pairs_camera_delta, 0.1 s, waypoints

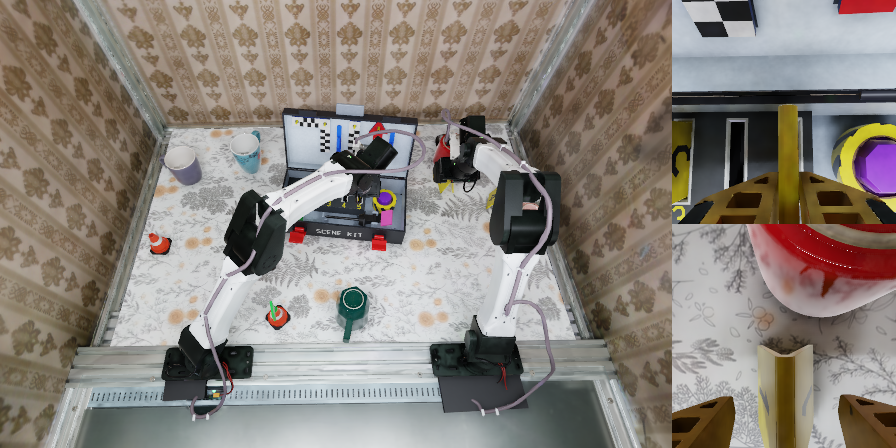R 325 -137 1061, -1 11 99, 100 -4 2, 51. L 65 -103 997, 7 -4 100, 99 10 -6, 7. Camera 901, -1 -51 -86

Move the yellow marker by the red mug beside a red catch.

R: position x=+0 y=+1 z=+0 rotation rx=-0.3 ry=+0.1 rz=+0.0 grip=-42 | L: position x=+0 y=+0 z=-1 rotation rx=-0.1 ry=+0.4 rz=+0.2 grip=-7
